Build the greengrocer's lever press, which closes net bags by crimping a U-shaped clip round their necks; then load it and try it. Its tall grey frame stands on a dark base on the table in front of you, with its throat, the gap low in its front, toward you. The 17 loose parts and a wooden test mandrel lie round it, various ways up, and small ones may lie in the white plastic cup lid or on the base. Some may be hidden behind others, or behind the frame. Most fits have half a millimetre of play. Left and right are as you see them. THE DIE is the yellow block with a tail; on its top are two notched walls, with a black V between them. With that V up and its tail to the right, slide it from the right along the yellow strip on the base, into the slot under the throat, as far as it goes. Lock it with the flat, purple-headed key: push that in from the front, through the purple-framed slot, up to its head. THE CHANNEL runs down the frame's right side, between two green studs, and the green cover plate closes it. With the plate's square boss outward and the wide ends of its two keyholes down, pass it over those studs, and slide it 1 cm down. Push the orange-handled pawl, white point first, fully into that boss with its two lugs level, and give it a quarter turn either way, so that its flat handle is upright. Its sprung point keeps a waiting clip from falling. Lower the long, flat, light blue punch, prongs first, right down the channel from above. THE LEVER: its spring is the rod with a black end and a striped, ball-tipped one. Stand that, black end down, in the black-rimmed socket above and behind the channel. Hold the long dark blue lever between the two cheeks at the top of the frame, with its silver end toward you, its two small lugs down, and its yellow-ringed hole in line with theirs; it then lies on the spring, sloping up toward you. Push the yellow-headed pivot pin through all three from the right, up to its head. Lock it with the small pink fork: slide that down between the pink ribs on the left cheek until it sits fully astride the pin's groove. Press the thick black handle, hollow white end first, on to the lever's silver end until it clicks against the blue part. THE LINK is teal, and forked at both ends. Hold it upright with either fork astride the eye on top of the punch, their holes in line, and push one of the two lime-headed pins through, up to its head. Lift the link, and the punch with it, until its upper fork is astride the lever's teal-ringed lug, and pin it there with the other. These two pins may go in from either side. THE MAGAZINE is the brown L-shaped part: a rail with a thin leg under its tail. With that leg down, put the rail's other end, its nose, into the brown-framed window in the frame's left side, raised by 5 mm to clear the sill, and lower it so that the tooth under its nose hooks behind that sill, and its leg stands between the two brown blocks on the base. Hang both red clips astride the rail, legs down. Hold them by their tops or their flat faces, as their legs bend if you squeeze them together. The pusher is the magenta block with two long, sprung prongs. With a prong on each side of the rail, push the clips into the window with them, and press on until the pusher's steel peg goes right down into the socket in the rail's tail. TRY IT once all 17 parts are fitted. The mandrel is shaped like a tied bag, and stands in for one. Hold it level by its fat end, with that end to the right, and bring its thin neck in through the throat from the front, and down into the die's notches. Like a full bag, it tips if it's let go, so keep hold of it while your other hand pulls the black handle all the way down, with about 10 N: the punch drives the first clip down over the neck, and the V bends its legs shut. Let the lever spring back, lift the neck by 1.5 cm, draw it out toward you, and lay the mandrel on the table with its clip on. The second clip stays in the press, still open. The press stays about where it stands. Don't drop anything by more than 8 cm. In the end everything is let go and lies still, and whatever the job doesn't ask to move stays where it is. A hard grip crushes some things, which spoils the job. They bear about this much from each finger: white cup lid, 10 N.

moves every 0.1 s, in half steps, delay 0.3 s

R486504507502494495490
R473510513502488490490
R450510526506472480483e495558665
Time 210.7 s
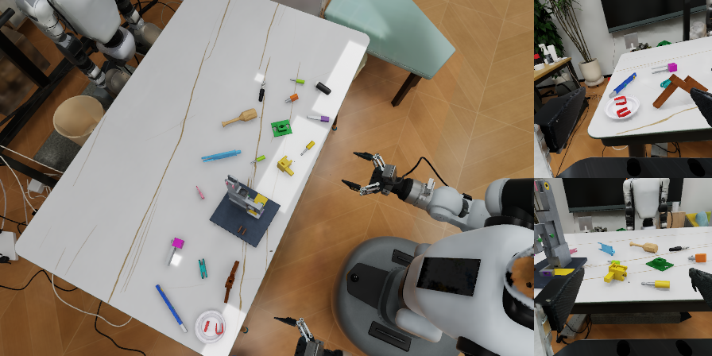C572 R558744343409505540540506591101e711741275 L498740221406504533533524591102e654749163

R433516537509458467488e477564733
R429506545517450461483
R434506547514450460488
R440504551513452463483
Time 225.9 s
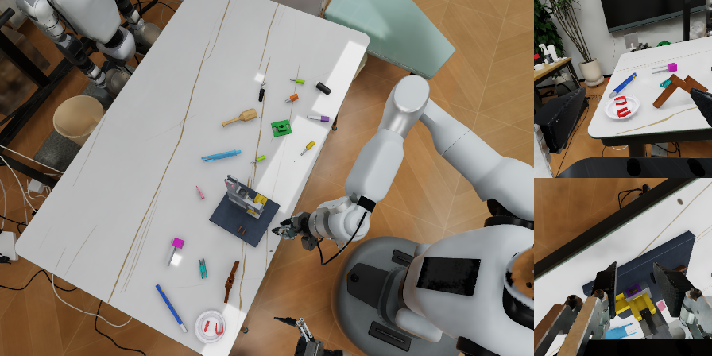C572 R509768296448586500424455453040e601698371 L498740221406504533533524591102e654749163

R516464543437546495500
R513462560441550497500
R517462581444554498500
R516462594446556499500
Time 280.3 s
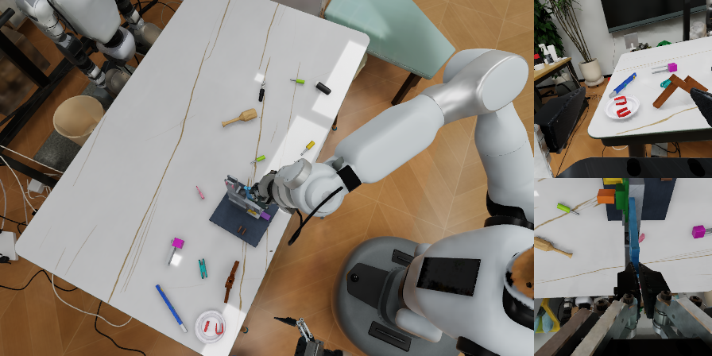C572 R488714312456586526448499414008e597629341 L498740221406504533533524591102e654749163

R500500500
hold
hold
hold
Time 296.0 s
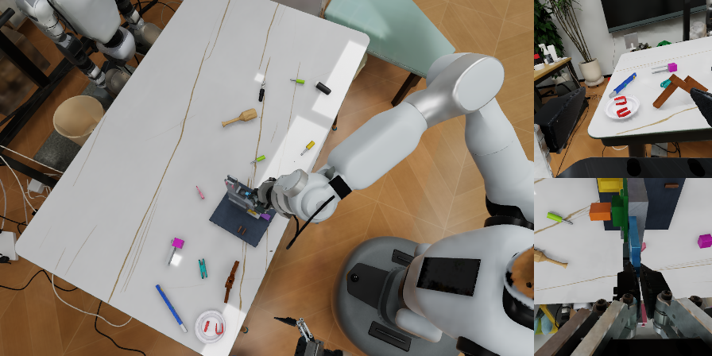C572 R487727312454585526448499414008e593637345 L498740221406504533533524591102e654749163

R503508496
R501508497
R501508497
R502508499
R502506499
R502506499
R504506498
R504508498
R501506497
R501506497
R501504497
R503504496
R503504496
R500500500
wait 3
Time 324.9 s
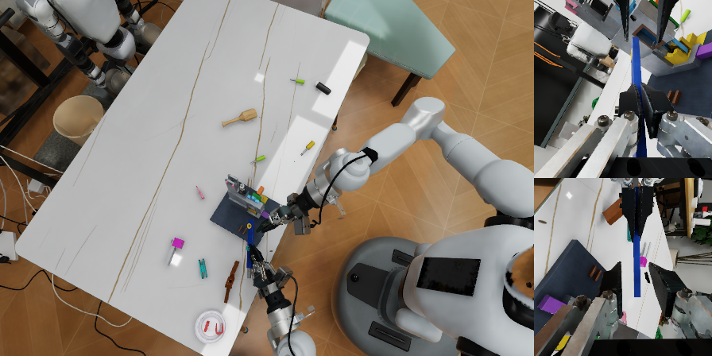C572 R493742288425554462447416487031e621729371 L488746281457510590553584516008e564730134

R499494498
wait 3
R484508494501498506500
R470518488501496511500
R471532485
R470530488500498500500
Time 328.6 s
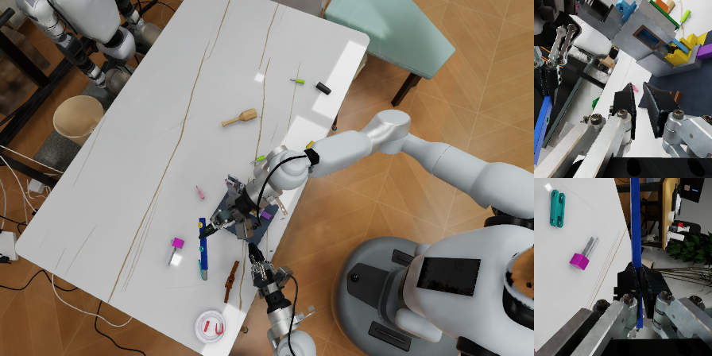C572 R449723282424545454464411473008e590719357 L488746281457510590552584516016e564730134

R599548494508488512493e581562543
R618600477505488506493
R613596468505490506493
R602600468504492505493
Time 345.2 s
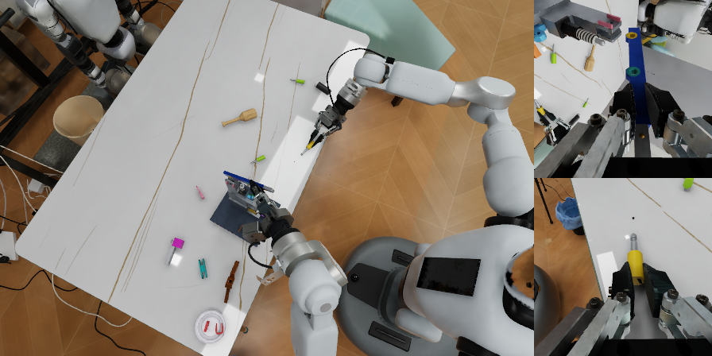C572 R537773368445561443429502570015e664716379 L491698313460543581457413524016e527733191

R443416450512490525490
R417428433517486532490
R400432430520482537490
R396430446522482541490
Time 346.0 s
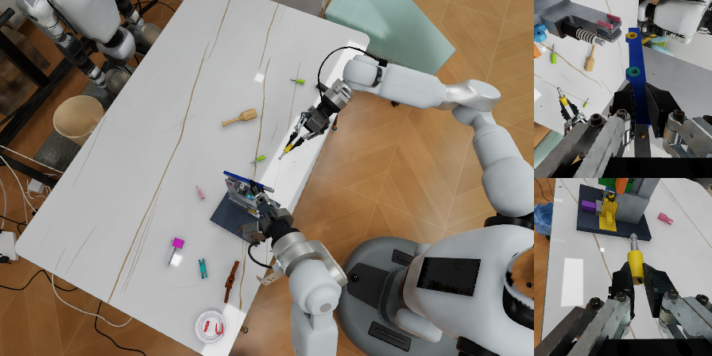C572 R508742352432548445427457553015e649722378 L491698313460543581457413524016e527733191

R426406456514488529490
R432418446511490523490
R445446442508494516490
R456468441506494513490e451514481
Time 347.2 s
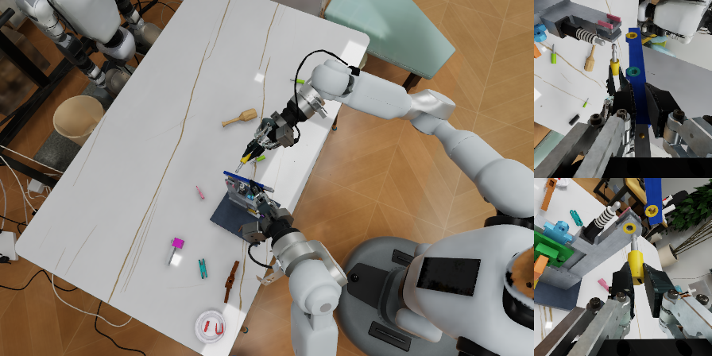C572 R483716334426535443439429536015e624726374 L491698313460543581457413525016e527733191

L504508498
L502508499
L500510500
L500510500e499496489
L500510500e498496487
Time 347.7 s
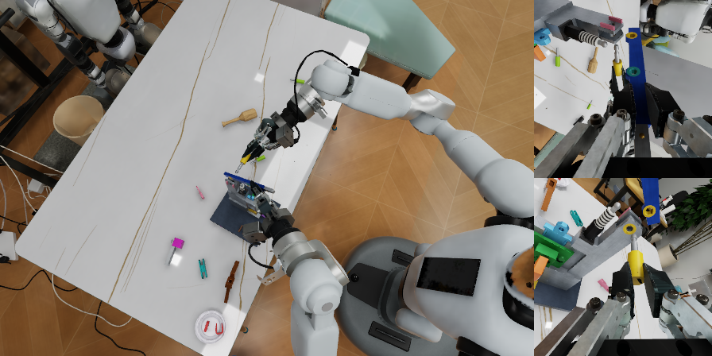C572 R483716333426535443439429536016e624726374 L491699313460544580458413527016e527732190

L502508499
L503506501
L500508500
L500514500
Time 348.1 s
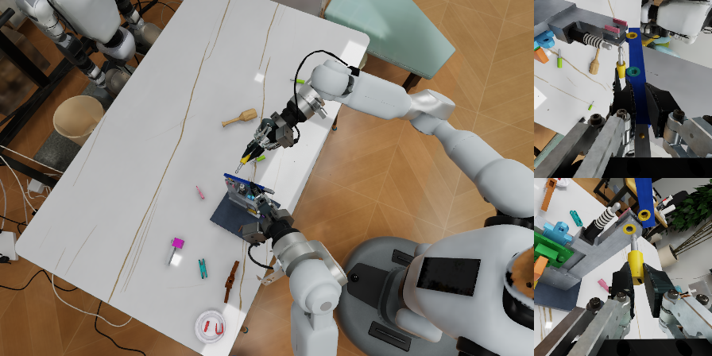C572 R483716333426535443439429536016e624726374 L491700313460544580459413528016e527732189

L502518499
L502516499
L500516500
L500516500
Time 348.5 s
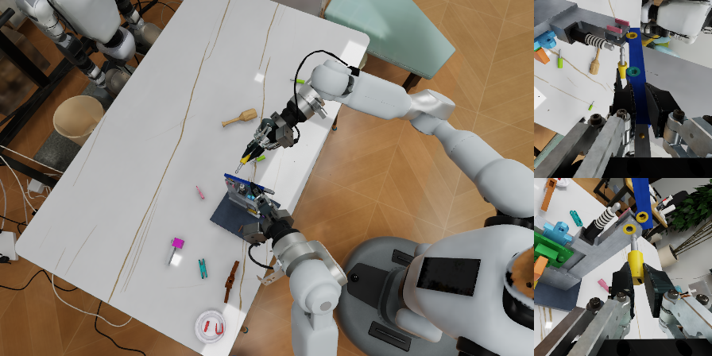C572 R483716333426535443439429536016e624726374 L491702313460544580458413527016e527733188

L502516499
L502512499
L500508500
L500508500
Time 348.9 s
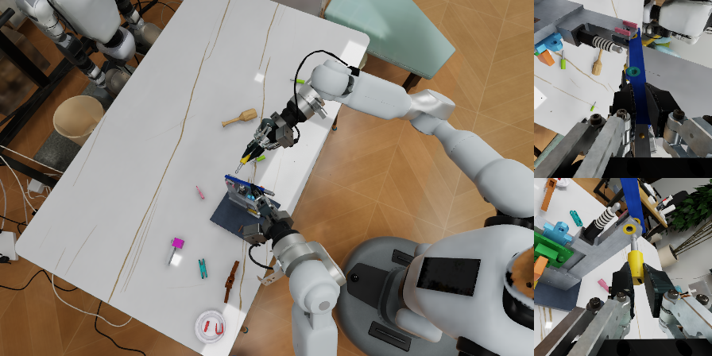C572 R483716333426535443439429536016e624726374 L492705313460545580458413527016e529735187

L500508500
L500508500
L500504500
hold
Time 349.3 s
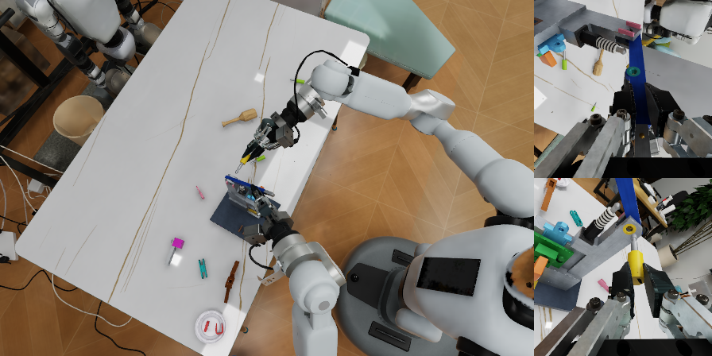C572 R483716333426535443439429536016e624726374 L491706313460545580458413527016e529735187

hold
L501502502
L503504501497498499490
hold
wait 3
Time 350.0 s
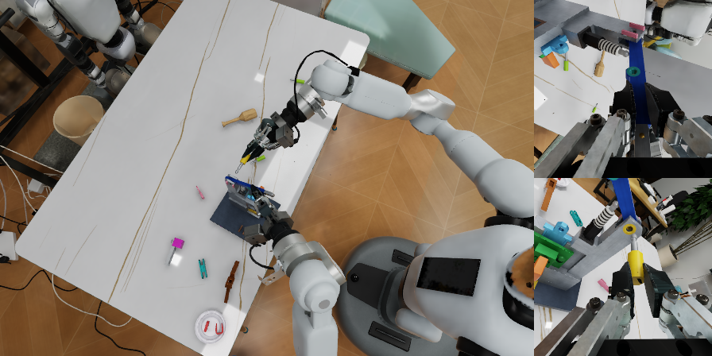C572 R483716333426535443439429536016e624726374 L492706313459545579458414528016e529735187

R501504497
R499506494
R498508486
R496508482
R497506484
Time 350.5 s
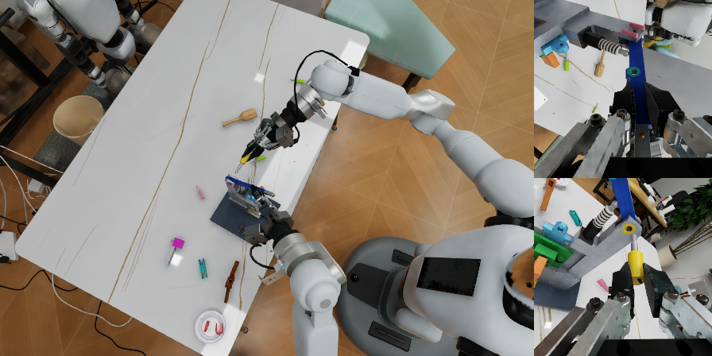C572 R482716333426535443439429536016e624726374 L492706313459545579458414528016e529735187

R497502490
R498502492
R497502490
R502502490
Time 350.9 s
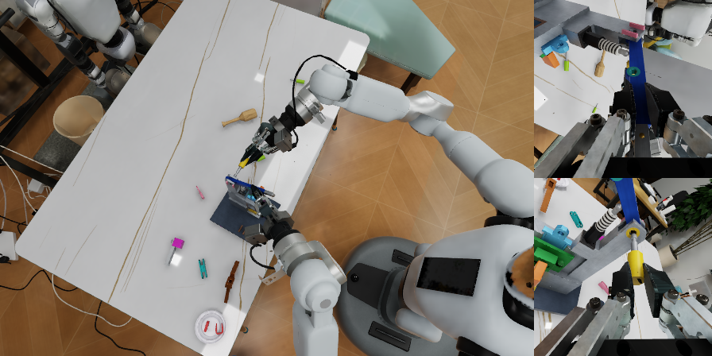C572 R481717331426535443439429536016e623726373 L492706313459545579458414528016e529735187

R504500489
R505498491
R501496493
R497496495
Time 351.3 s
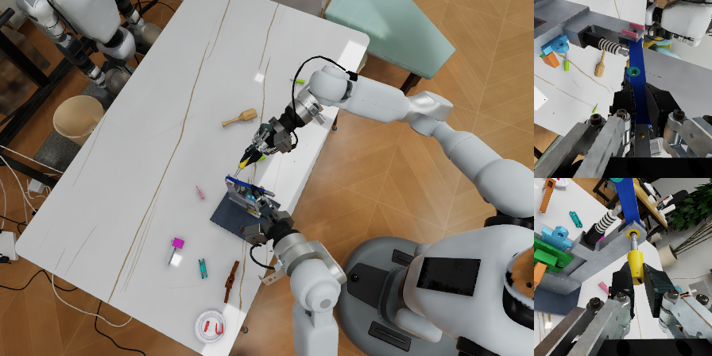C572 R481717330425535443439429536016e623727373 L492706313459545579458414528016e529735187

R495496494
R496500495
R496502497
R498502496
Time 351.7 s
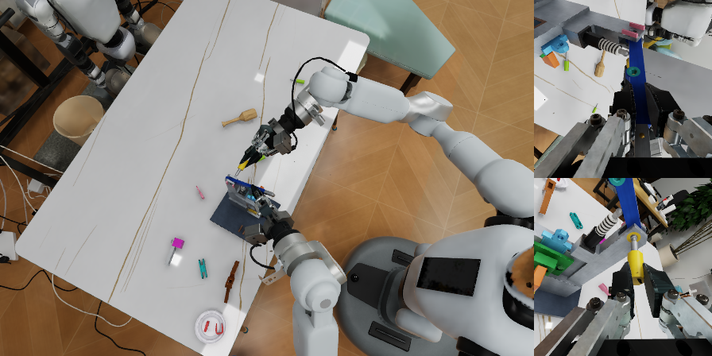C572 R481717329426535443439429536015e622727373 L492706313459545579458414528016e529735187

R502504495
R502502495
R502500495
R502500495
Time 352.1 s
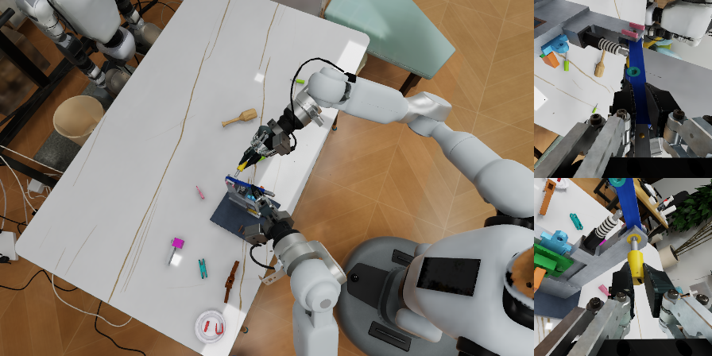C572 R480717328426535443439429536016e622727373 L492706313459545579458414528016e529735187

R500498496
R499500498
R498500496
R498502496
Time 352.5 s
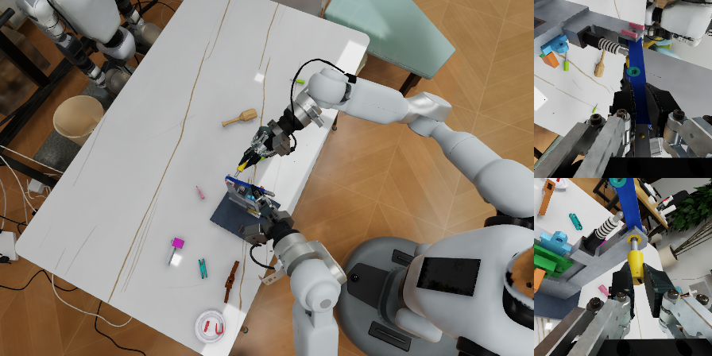C572 R480717328426535443439429536015e622727372 L492706313459545579458414528016e529735187

R498502496
R498502496
R500502496
R500502496
R500502496
R499500494
R497498495
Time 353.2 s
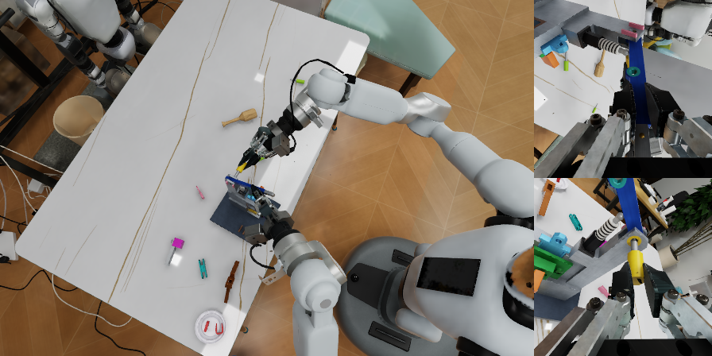C572 R480717328426535443439429536015e622727372 L492706313459545579458414528016e529735187

R497498495
R497500495
R498500496
R498502496
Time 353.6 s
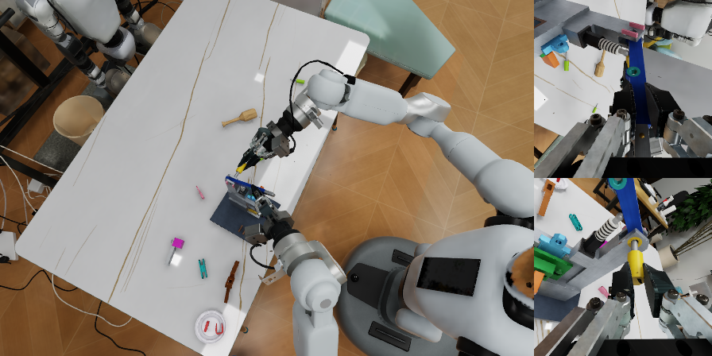C572 R480717327426535443439429536016e621727372 L492706313459545579458414528016e529735187

R498502496
R501502497
hold
R501500497
hold
R501498497
R499500498
hold
hold
R499502498
R501502497
R501502497
hold
R501500497
hold
R499500498
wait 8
R500500500
hold
hold
hold
hold
hold
hold
hold
L500500500500500500514
L500500500500500500509
L498498501500500500507
L496494500
L496494500
L497494499
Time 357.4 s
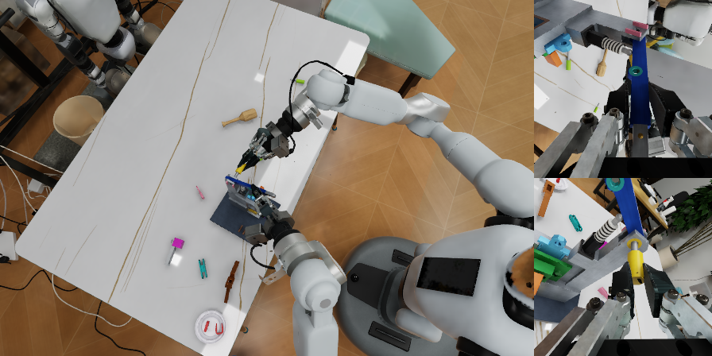C572 R480717327426535443439429536016e621727372 L492707313460546579457414529024e529735187

L497496499
hold
hold
hold
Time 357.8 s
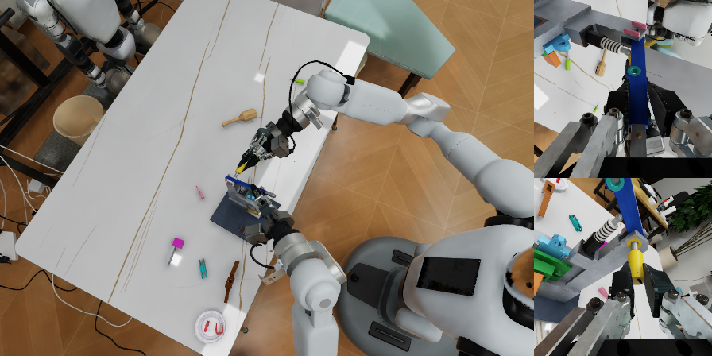C572 R480717327426535443439429536015e621727372 L492707313460546579458414528024e529735187

hold
R499500498
R497500495
R497502493
R497500490
R498500487
R496498487
R496496487
R494498487
R493498490
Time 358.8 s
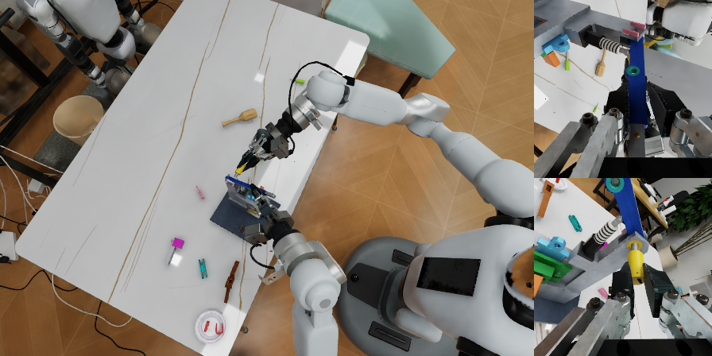C572 R479717326426535443439429536015e620727372 L492707313460546579458414528024e529735187

R494498492
R496500495
R497502493
R497502490
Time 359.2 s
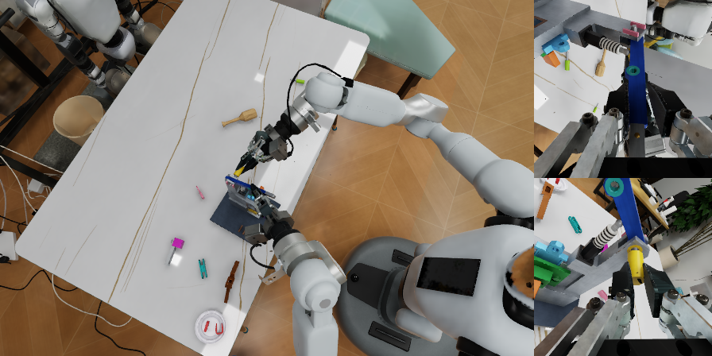C572 R478717324426535443439429536015e620727371 L492707313460546579458414528024e529735187

R497500490
R497500488
R496498487
R497498488
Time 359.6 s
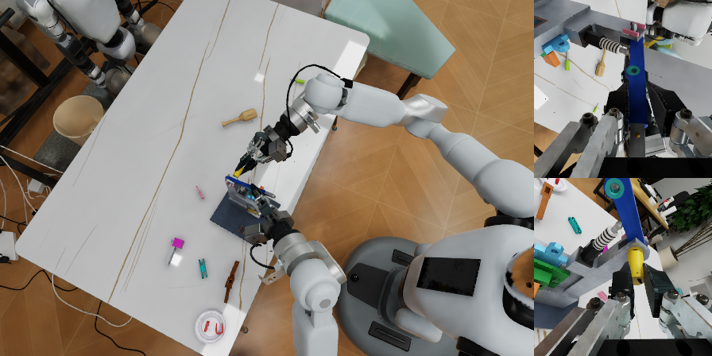C572 R478717324426535443439429536015e619727371 L492707313460546579458414528024e529735187

R496498491
R496498491
R496500491
R497500493
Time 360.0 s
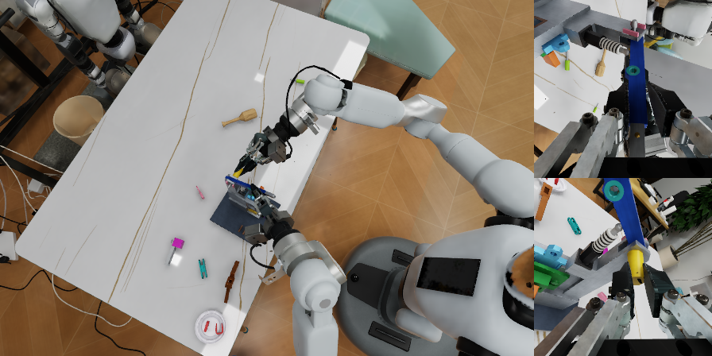C572 R478717323426535443439429536015e619727371 L492707313460546579458414528024e529735187

R498500492
R499502494
R499500494
R501500493
R500500496
hold
R500500496
R500500496
R500500496
R500500496
R500500500
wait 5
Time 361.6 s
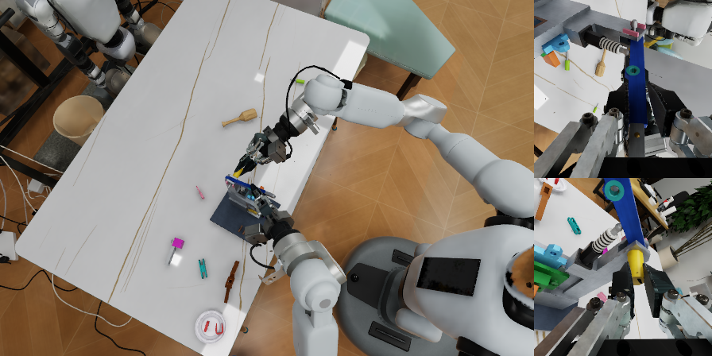C572 R477717323426535443439429536015e619727371 L492706313460546579458414528024e529735187

hold
hold
R500500500500500500514
R500500500500500500509
R500500500500500500507
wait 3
R515494513 L507492488
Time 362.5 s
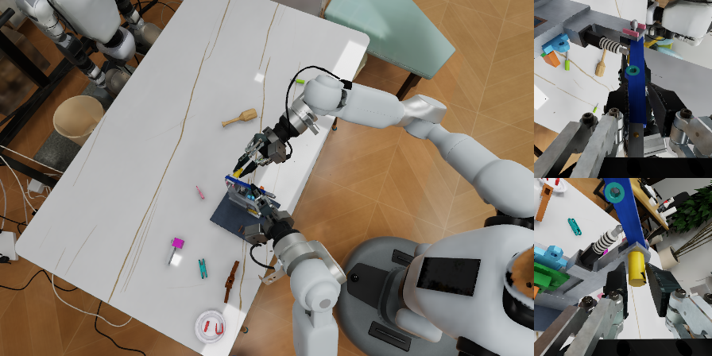C572 R478717323426535443439429536024e620727372 L492706313460546579458414528024e529734186

R529486524 L514484473
R556478546484510494500 L513488458493508512500
R579474558467516491500 L511498448485516525500
R590498559448524485512 L473546466478522537500
R593516546433530481512 L439590494473526546500
R594540535431530477521 L421620507468526544500
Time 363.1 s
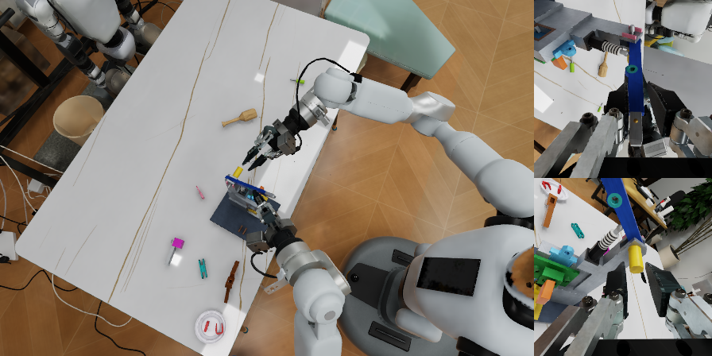C572 R490713333423528443439441553025e635730373 L492705304460546579473411537024e530733179

R593544531432530479515 L416616509466526545500
R592550529431532477522e636550437 L413610509465528548500
R593554526430532478515e628554416 L413608509464530550500e500500500
R597548527431530480521 L420600505465530552505e495494503
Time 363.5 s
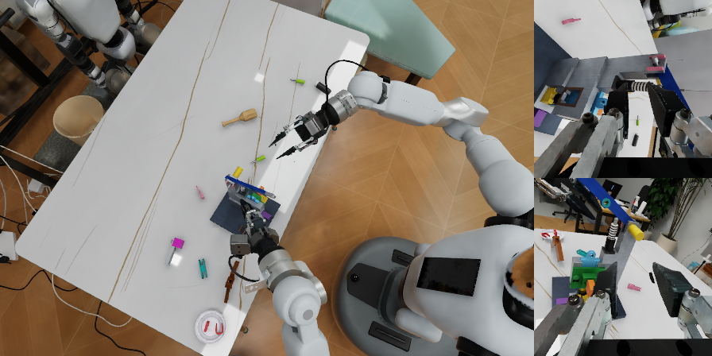C572 R507718341415513450448481583046e660736368 L479723305459548578510417556024e533733171

R601554529432530479515 L432596506465530552505
R593544531446524484522 L444592505463530553500
R585536528459518489515e592484433 L448584503463530553500
R559520525477512493509e568464472 L460586515464530550500e476462509
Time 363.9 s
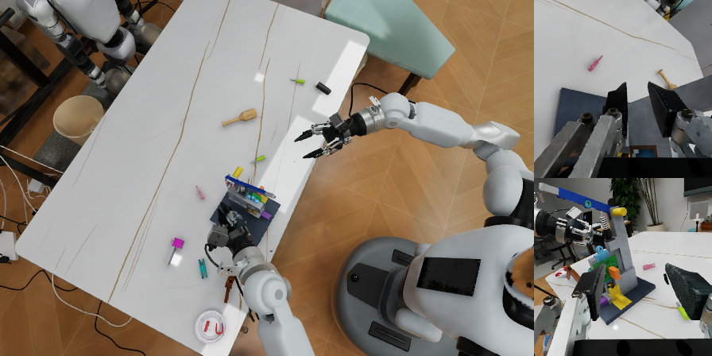C572 R526729348406505466470534589070e685743353 L464742308457550575553446566028e531730170

R537518513490506494500 L465586524468528549500e472462520
R517504507 L468572535474522539500
R504500503 L470560543480516527500
Re511472519 L478536537491508513500
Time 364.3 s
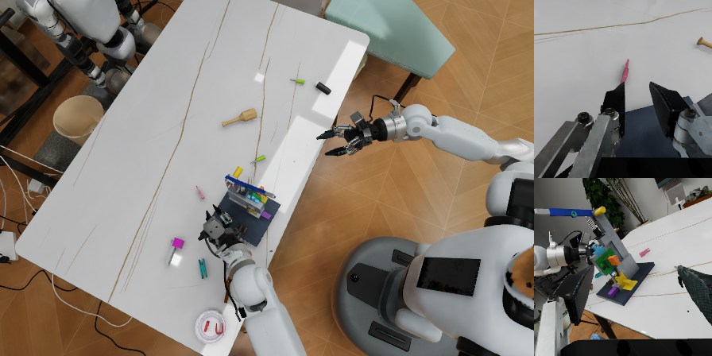C572 R539735353404505473480554582085e699742341 L453760311453550572581493558029e527725174

Re513468523 L482524522
R501504497 L489510510
L500502509
L503500505
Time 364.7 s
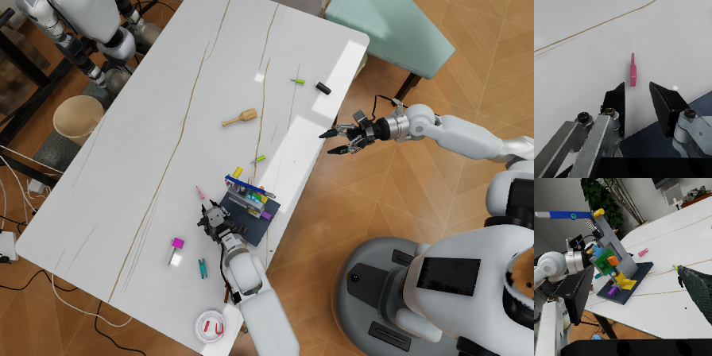C572 R540735353404505474480554582085e701740342 L449767317452551572584504554029e525724180

L504502505
L504502505
L504500505
L504502505
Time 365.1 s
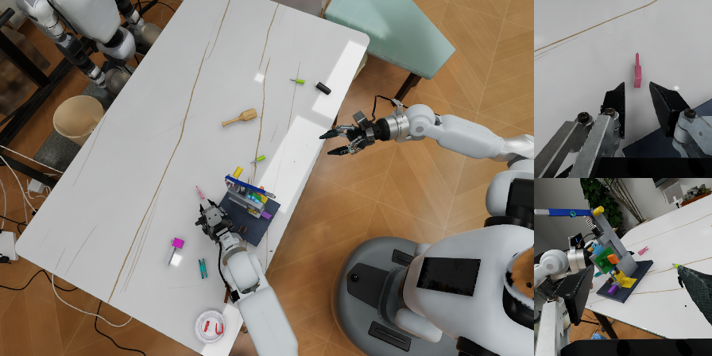C572 R540735353404505474480554582085e702739343 L449767317452551572584504554029e524724181

hold
hold
hold
hold
